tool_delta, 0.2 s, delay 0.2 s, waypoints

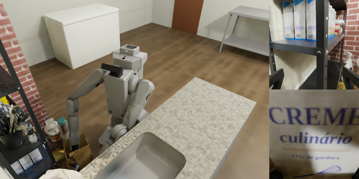R -591 1749 1107, -3 99 15, -90 4 -44, 65. L -548 1410 783, -94 -21 27, 27 1 96, 89. Base. Camera 1402, 0 61 80, 100 0 0

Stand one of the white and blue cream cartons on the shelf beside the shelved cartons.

R500500501501500503485 L500500500500499500500 B500500500
